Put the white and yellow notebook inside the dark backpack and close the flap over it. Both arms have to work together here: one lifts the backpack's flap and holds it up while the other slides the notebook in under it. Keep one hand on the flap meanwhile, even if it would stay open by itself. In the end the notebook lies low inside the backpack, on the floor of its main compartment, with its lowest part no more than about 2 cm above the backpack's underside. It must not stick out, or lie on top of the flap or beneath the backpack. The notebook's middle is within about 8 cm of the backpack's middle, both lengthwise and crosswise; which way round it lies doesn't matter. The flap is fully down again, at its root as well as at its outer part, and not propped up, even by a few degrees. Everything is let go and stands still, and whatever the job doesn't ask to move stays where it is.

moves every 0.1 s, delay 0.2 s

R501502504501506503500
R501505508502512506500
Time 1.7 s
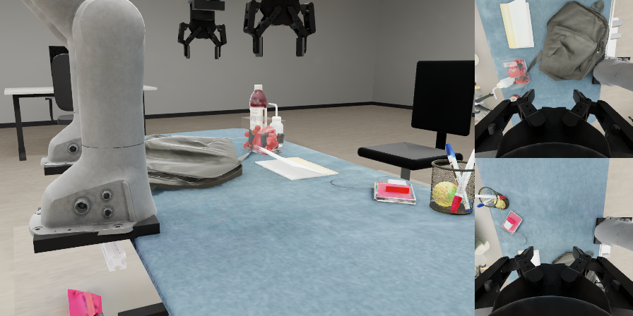C513 R524499469501600498407500464085e414415425 L475500585497600501406498466085e366414541

R503508514502518511500
R504509517503522512500
R504509519503523513500
R503510519504522512500
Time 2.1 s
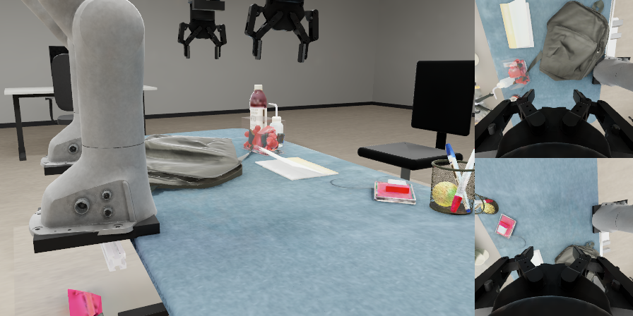C513 R525502473490600502402491484085e420412428 L475500585497600501406498466085e366414541

R502511519503522513500
R503512520503523513500
R502512520503523513500
R502512521504523512500
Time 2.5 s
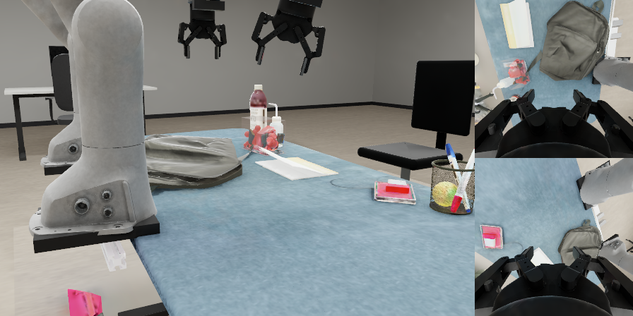C513 R525506479476596511404475513085e431409433 L475500585497600501406498466085e366414541

R501514521504523512500
R503515521504523512500
R503516522504523512500
R503516523504523512500
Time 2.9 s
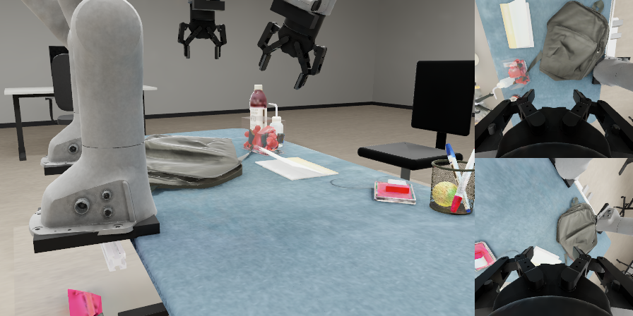C513 R525513488464589528423455546085e442407437 L475500585497600501406498466085e366414541

R502517523503523512500
R501519523503523512500
R501519524504523512500
R501519524504523512500
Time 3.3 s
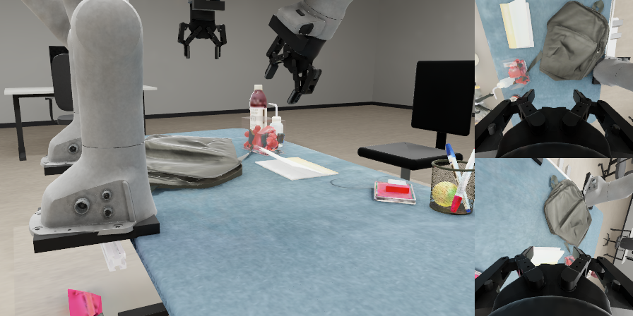C513 R526519496461581544449442563085e449407440 L475500585497600501406498466085e366414541

R501521524503523512500
R501522525503523512500
R500522527503524511500
R501522526504524511500
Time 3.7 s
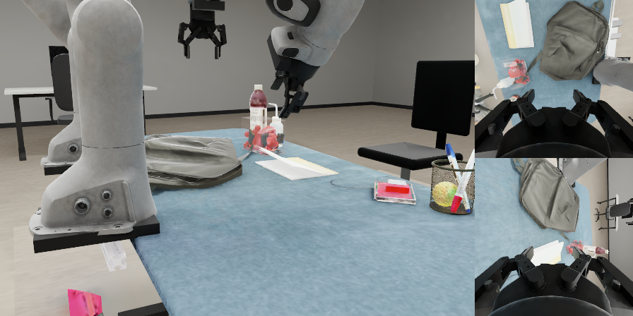C513 R525528507466571562489431572085e456408443 L475500585497600501406498466085e366414541

R500523526504523512500
R500525527504523512500
R501526527503523512500
R499525528503524511500
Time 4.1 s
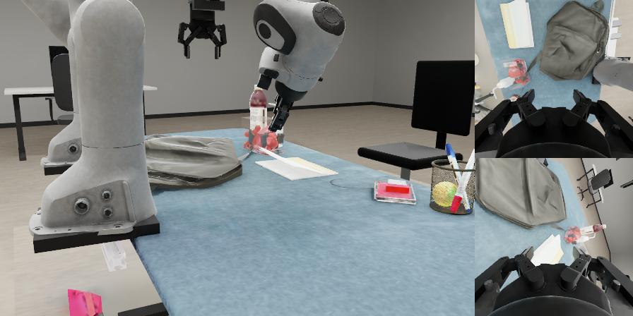C513 R525537517478562576527429565085e463409447 L475500585497600501406498466085e366414541

R500525528503524511500
R500527527503523511500
R500525525502520510500
R501522522502518509500
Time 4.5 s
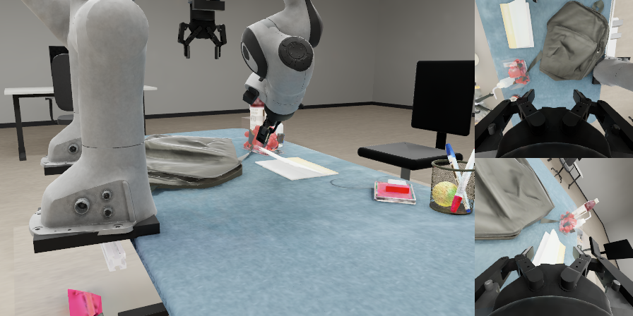C513 R524547528495555583560435547085e470412454 L475500585497600501406498466085e366414541

R501515516502513506500
R500512512501510504500
R502507505500505502500
R500503502
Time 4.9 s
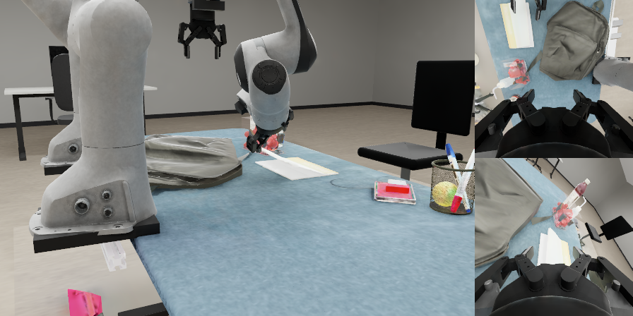C513 R524555537508553584576442529085e477416460 L475500585497600501406498466085e366414541

hold
hold
hold
hold
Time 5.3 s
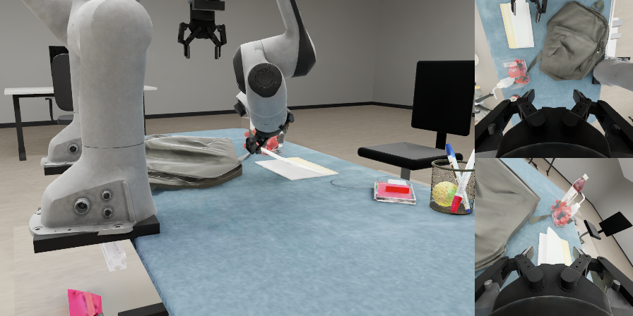C513 R524556537510553584577443527085e478417461 L475500585497600501406498466085e366414541

R499513508500500500475
R498525517500500500475
R498526518500500500479
R505518518500500500484
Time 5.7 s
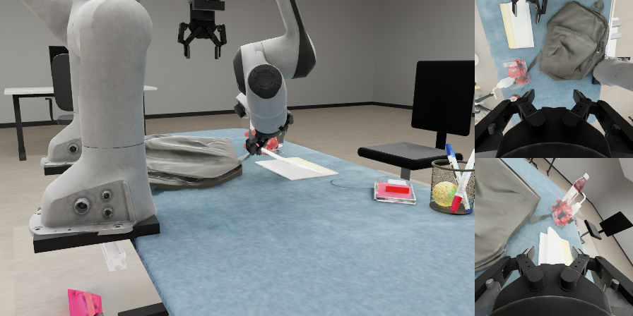C513 R523558539509553584577443527076e479418462 L475500585497600501406498466085e366414541

R513508517500501499494
R517508517500501499495
R517508513
R514497505
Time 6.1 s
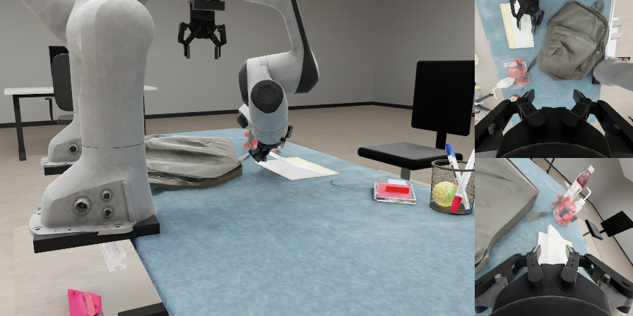C513 R526565546510553584577443527055e486424468 L475500585497600501406498466085e366414541

R509489502
R504482502500500501485
R503478502500500501485
R505477502500499500473
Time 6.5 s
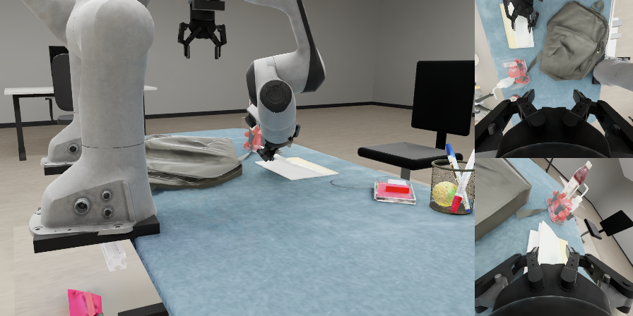C513 R531564549510553584577443527053e487425469 L475500585497600501406498466085e366414541

R507478502500500500483
R510482504500500500468
R511484505499500500477
R504493503499500500479
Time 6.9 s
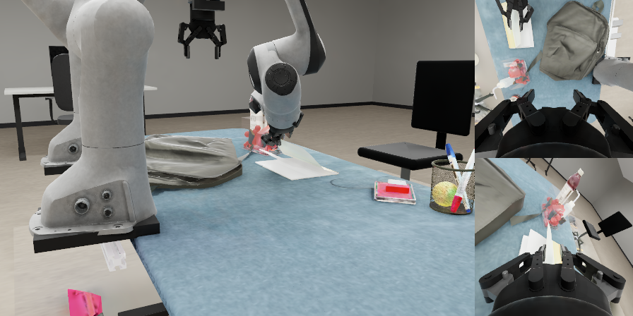C513 R534554550510553584577443527026e483421466 L475500585497600501406498466085e366414541

R498500500500500500490
R495504499500500500493
hold
hold
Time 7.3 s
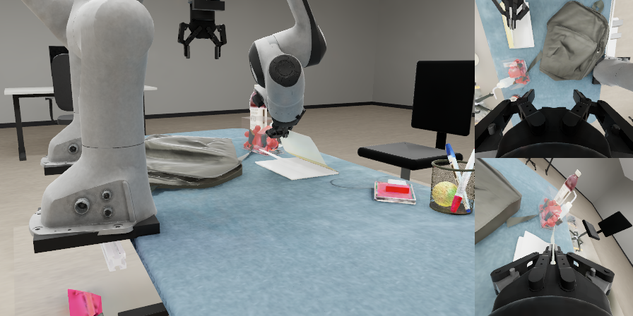C513 R535552550510553584577443527004e481420465 L475500585497600501406498466085e366414541

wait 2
R500494489500498500496 L508502496502495500500
R500488478500496500496 L515503491505490499500
R499480461501493501496 L525506484508485499500
R497479453501491501496 L528507481510481499500
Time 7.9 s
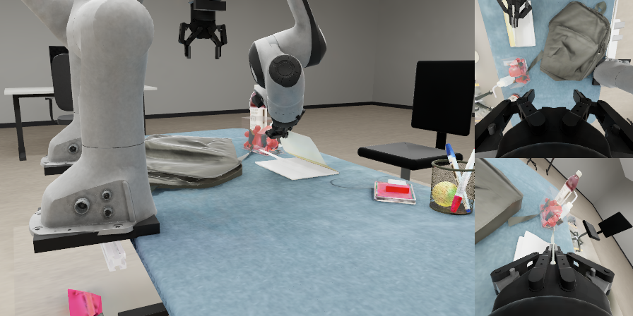C513 R535551548509554584577443529004e481419464 L476500584497600503408499461085e367413541

R495487448501489501496 L529509480510480499500
R495493448500490501496 L527510480510481499500
R493498449500490501496 L524510480510481499500
R492498449500489501496 L523510479511480499500
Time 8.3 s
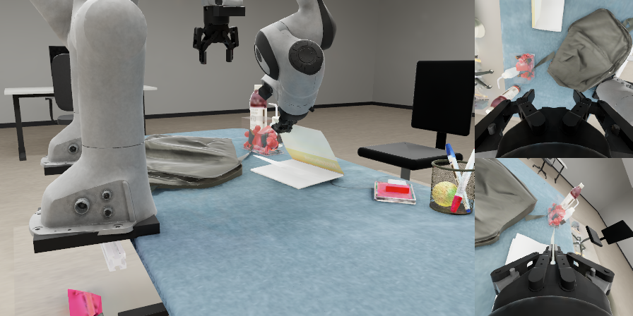C513 R535545532500553585573442536004e475414455 L486503577497599514420506441085e374411538

R489498450501489501496 L521512476511480498500
R489499448501489501496 L519514476510481498500
R485498449501489501496 L517515475510481499500
R484497450500488501496 L516515475510480499500
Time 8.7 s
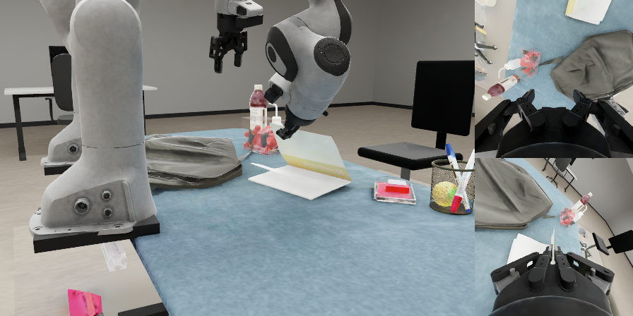C513 R532545508486553583566443548004e475413447 L496509567492596528443519420085e387409537

R481498451500488501496 L515515472511480499500
R479499452500488501496 L512516472511480499500
R477498453501489501496 L510518470510480499500
R475498453501489501496 L510519470509480499500
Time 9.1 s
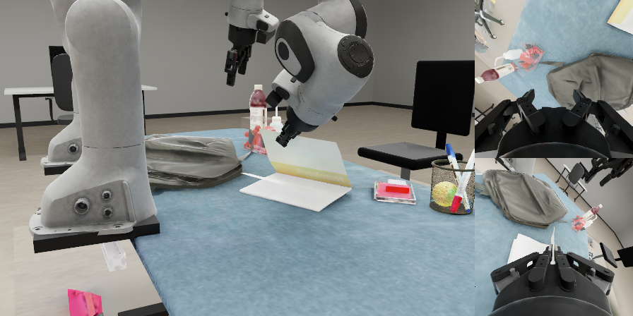C513 R527545490474554580559443557004e475412442 L501514557486592538465531411085e399408538

R472498454500488500496 L507521470510481499500
R471498455500488500496 L505521468511481499500
R469497457500488501496 L503522465511480499500
R467498457500488501496 L502522464510480499500
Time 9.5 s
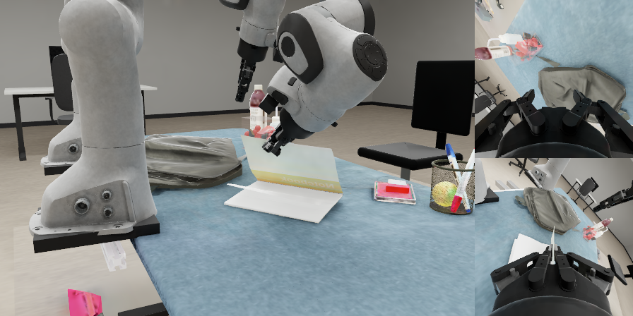C513 R517545468460554574547443567004e475412437 L503524543473585545496546411085e423410551

R470499463500489501496 L500523465510481499500
R473498469500491501496 L498524464510481498500
R480498478500493501496 L495526462510480499500
R485498483500495500496 L495527461510480499500
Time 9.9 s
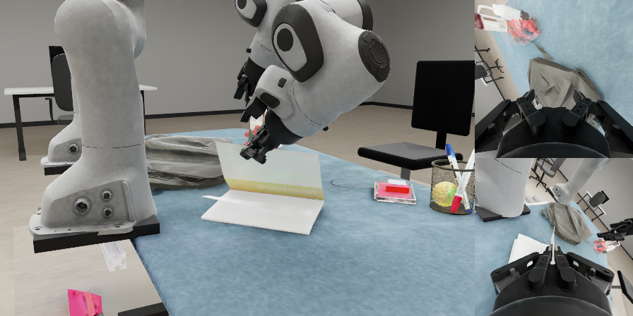C513 R505545451448553567536443574004e473412433 L503534528461579548522558422085e445421557

R491498492 L492528460510480499500
R495498497 L491528459510480499500
R497498500 L489525462509483499500
R498498500 L491523468508485500500
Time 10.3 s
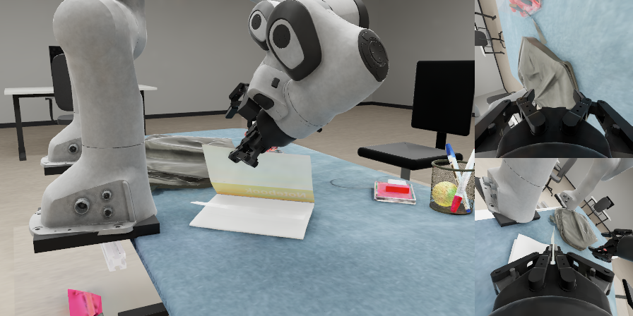C513 R501545445444554563531443576004e472412432 L499546511449573546544568441085e459434551

R498498500 L493517476505489500500
R498499500 L495512482504491500500
L499505492502495499500
L500501497
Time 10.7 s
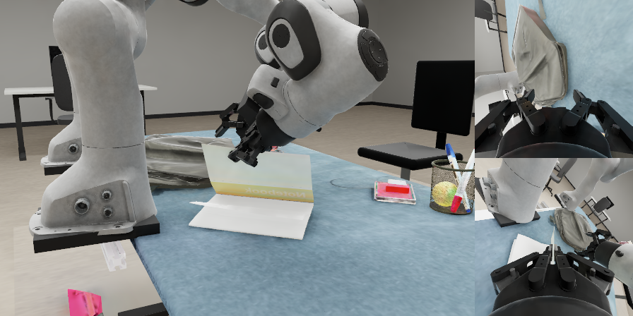C513 R501545445444554563531443576004e472411432 L495555499441569542554573457085e466444543

hold
hold
hold
hold
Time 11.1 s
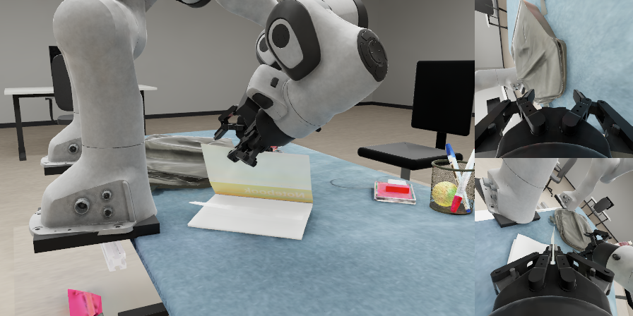C513 R500545445444553563531443576004e472411432 L495555497440569541556573460085e467445542

L493513499500502500475
L485526497500504500475
L485526497500504500478
L489517502500502500488
L494507509e495493497
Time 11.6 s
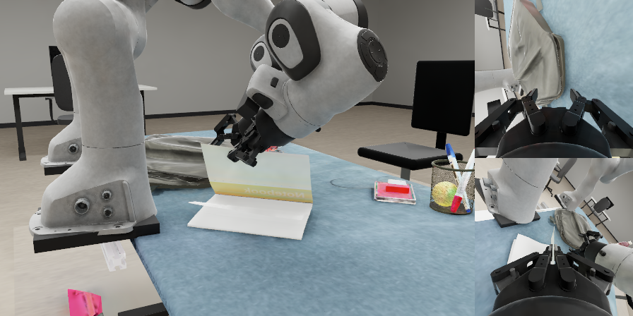C513 R500545445444553563531443576004e472411432 L491562497441568543554573458067e467446541

L493506510e494491497
L492505505
L494500502
L495499504
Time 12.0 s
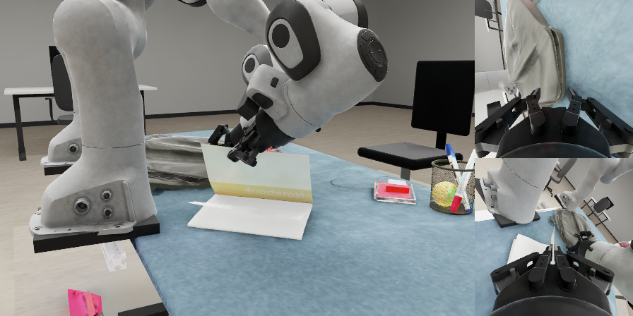C513 R500545445444553563531443576004e472411432 L487566499441568543553573457060e466445540

L494498505
L494497504e492490497
L495496502e492490495
L497496501
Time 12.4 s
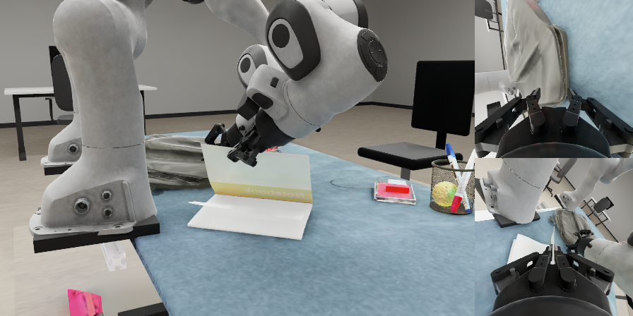C513 R500545445444553563531443576004e472411432 L485565501441568544553573457060e465443541

L499494501498503501500
L501492503496505503500
L502487505494508505500
L503485506492510507500
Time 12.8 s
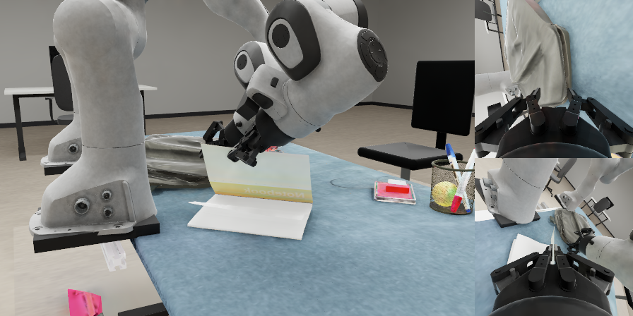C513 R500545445444553563531443576004e472411432 L485563501442569544551572454060e463440540

L504485507491511508500
L504485509490512508500
L505485510490513508500
L505485511490512508500
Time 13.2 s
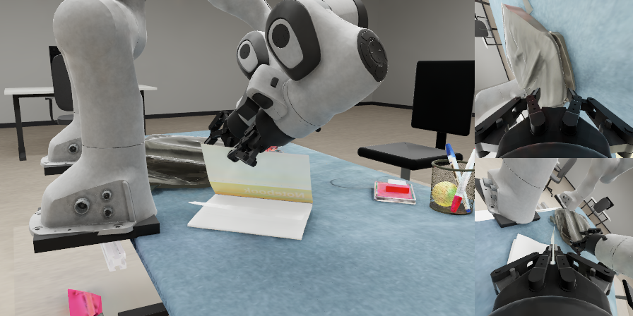C513 R500545445444553563531443576004e472411432 L486558503441568543536570438060e462438543

L505487510490512508489
L506490509490512508489
L505491509490513508483
L505491509490513508492e496495503
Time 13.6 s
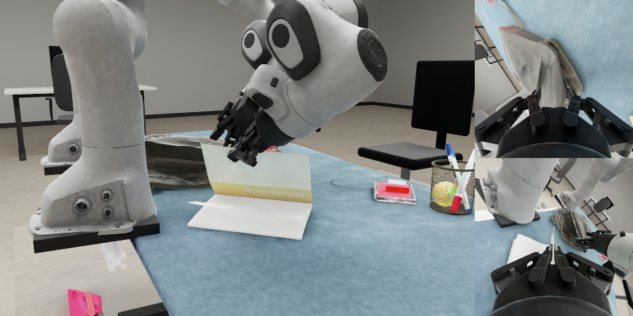C513 R500545445444553563531443576004e472411432 L489552507441568543515562423052e460435546

L505492511490512507485e496495504
L504492511490512507491
L502494510492511507485
L502496509494509506491
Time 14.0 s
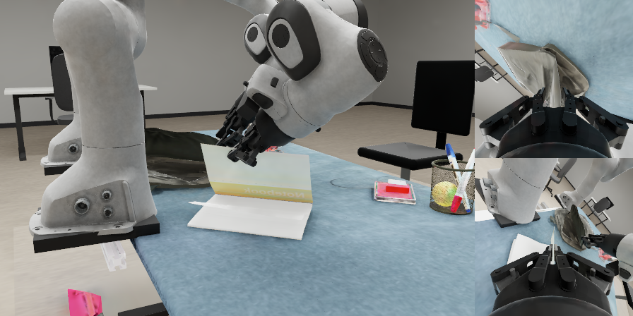C513 R500545445444553563531443576004e472411432 L491549511441568543493549413034e459434549

L502497507494507505494
L501499504496505503500
L500500501499502501478
L498502495500501500478
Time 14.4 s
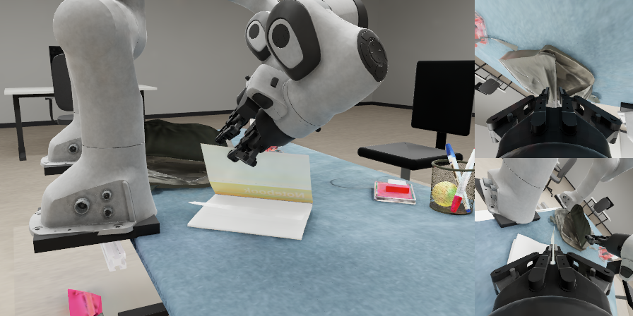C513 R500545445444553563531443576004e472411432 L491548514441568544480540411022e459433551

L499502494500500500482
L500501497500500500491
L501500499500500500494
L501500499500500500494
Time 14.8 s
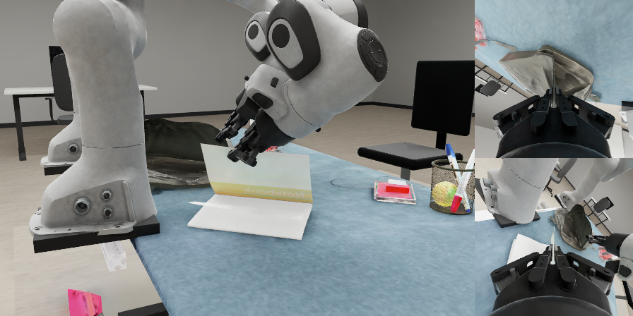C513 R500545445444553563531443576004e472411432 L491548513441568544478538410006e459434551

L501500499500500500494
L502492504493499500494
L503484509485498501494
L503478518480497501494
L501480521481498501494
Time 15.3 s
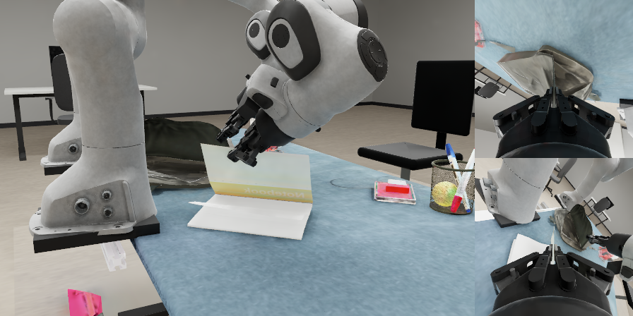C513 R500545445444553563531443576004e472411432 L492547513440570539478532408006e458432553

R496488509500494500496 L499485519482498501494
R491477517500488500496 L500487519482498502494
R493480516500491501496 L500491513489498501494
R492488518500492501496 L500494512491499501494
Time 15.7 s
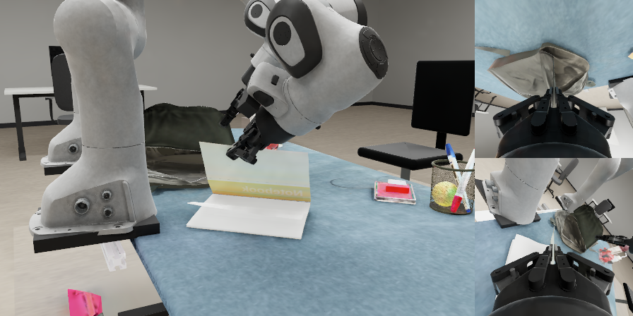C513 R499542447441553560527442577004e470411433 L494539521438577516481505402006e448423562

R487492520501489501496 L499494511489500501494
R488490524499488500496 L500493515488498501494
R491491527499488499496 L500494521488497501494
R489494527501487500496 L499497518487499501494
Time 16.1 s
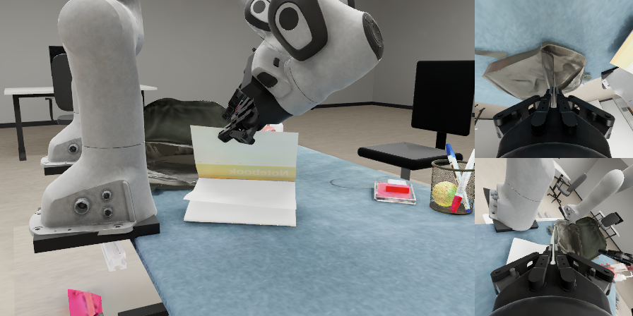C513 R496537454433552552517442580004e464409435 L494537525437578504482490402006e444421566

R489498525500488501496 L499498515488499501494
R490498528499490500496 L500498517489498501494
R489497527500492500496 L500500515489499501494e498500507
R486496532500490500496 L500500517488499502494e499502509
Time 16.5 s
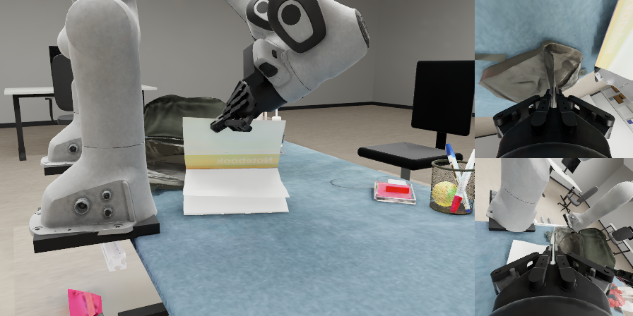C513 R491534466424553537500443582004e461408439 L495535535436576486486470405006e440419572

R481498531500493500496 L500500512493499501494
R478500527 L499499503
R474501524 L499499496
R472503525501500500496 L499499498
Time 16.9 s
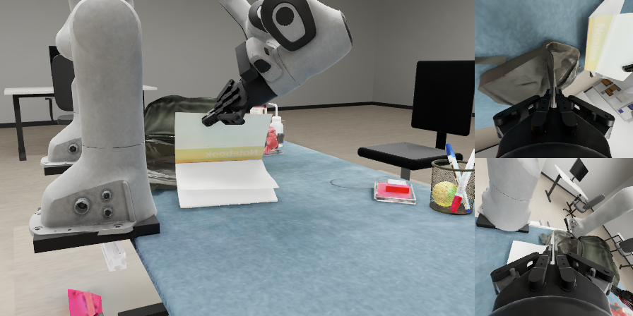C513 R485532478420553527490443582004e458408442 L495535540436572475488458410006e439420575

R473505526501501500496
R474506524
R477509525502504500496
R480511529503506500496
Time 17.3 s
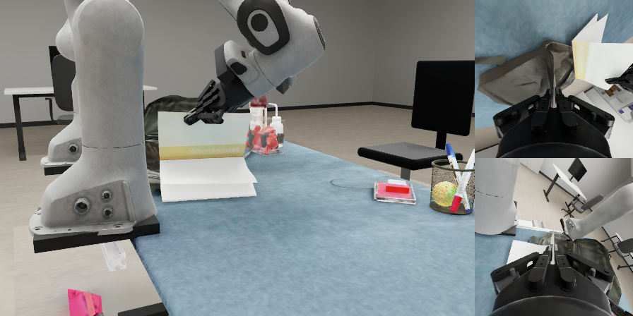C513 R475533486420552528491442581004e453407442 L495535540436573476488459410006e439420575

R485512525503507500496
R487517523503506500496
R489521525504506500496
R492519519503504501496
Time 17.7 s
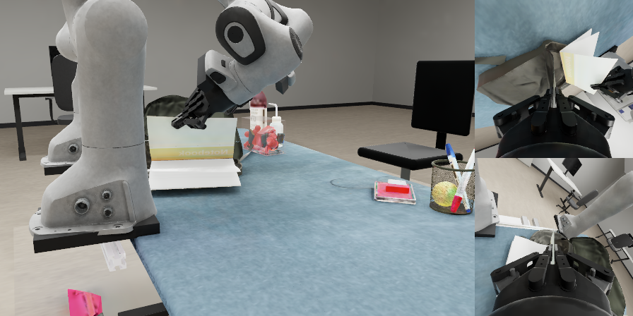C513 R466537497422551537497439579004e452407443 L495535540435573476487459410006e439420575

R493520518504503501496
R495520521505504500496
R495518517503503500496
R494515516502501500496
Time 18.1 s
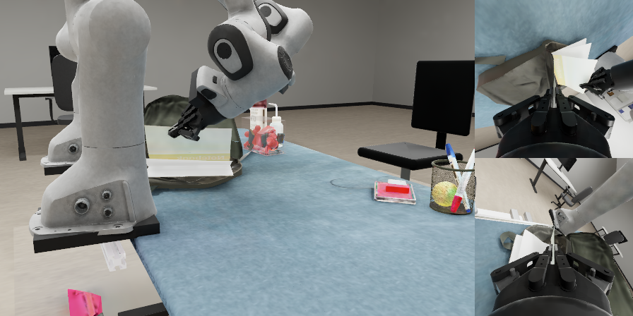C513 R462545505424548544503435576004e459409449 L495535540435572476488459410006e439420575

R498509517503502499496
R495512517503502500496
R495510511
R499505510
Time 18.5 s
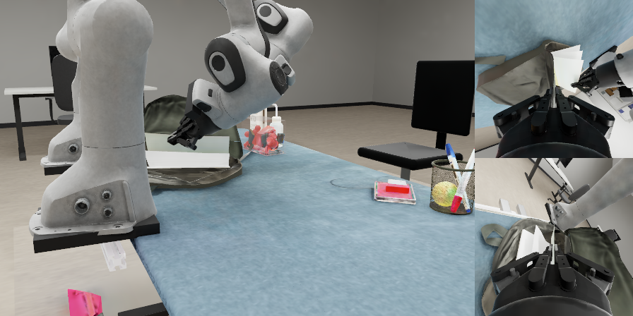C513 R460550512425546548505432573004e466411454 L495535540435572476488459410006e439420575

R499503510501500499496
R497504511
R497504509501501500496
R499503508
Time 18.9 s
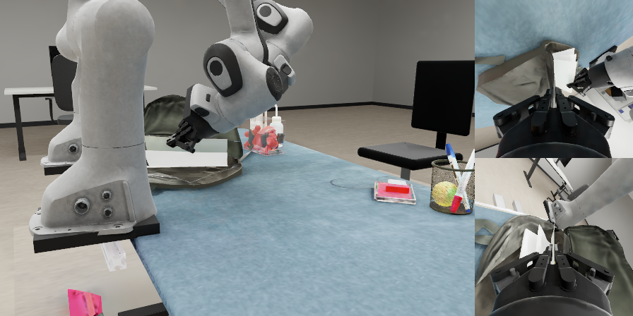C513 R459552516426545549505430572004e468412457 L495535540435572476488459410006e439420575

R499503507
R498504509
R498503507
R499502504
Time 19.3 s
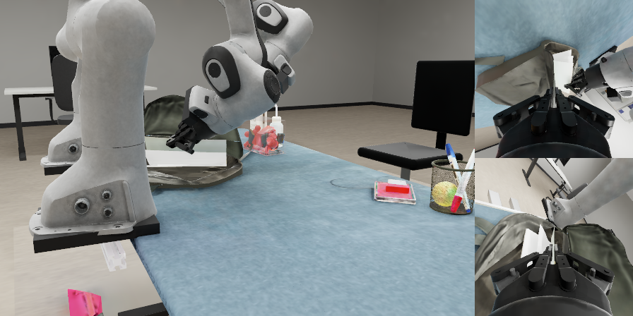C513 R459553518426545550505430571004e469413459 L495535540436573476488459410006e439420575

hold
hold
hold
R500501501501501500514
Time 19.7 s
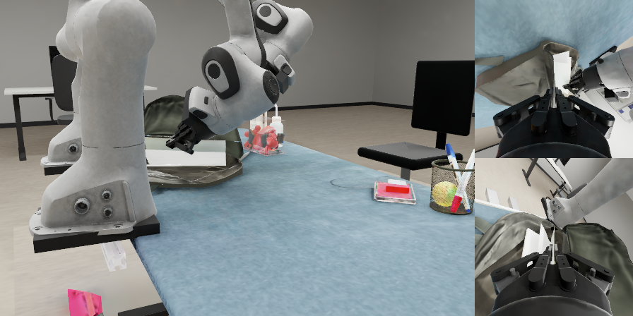C513 R458553520426545550505430571004e470413460 L495535540436573476488459410006e439420575

R500501501501501500514
R500501500500500500512
hold
hold
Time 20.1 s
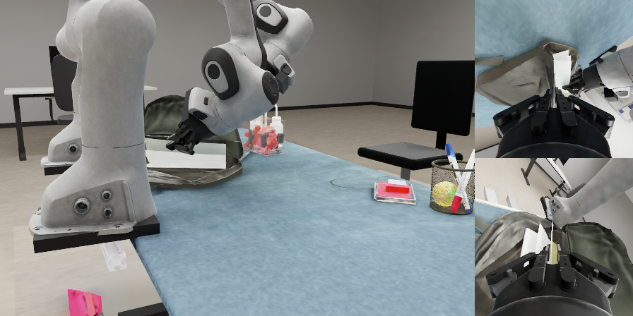C513 R458554520426545551506429571017e470413460 L495535540436573476488459410006e439420575

hold
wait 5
R499500488
R498501476
R498506459492497499490
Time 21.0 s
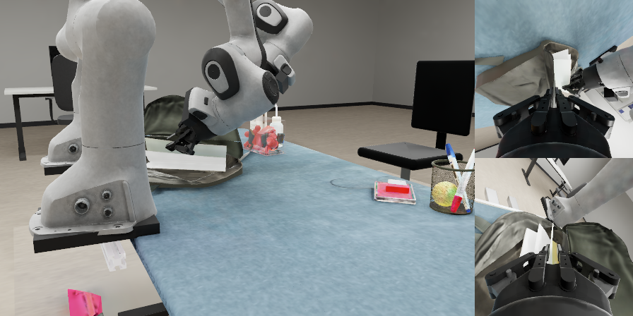C513 R458554519426545550505430571018e470413460 L495535540435572476488459410006e439420575

R497509452483494497490
R500508469487495496486
R500505487497499498493
R502507503501502499495
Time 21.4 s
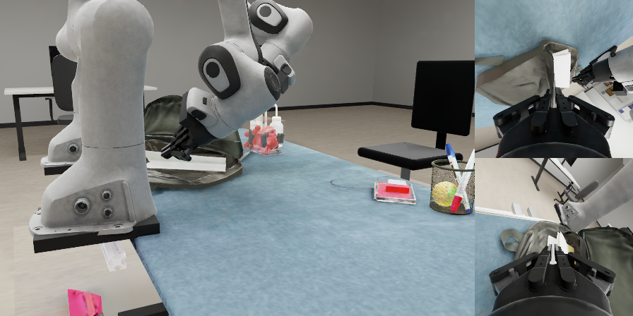C513 R457557504425553539500441580006e468412456 L495535540435572476488459410006e439420575

R503508511
R503504523501504495500
R502504528501506492500
R501506526502508490499
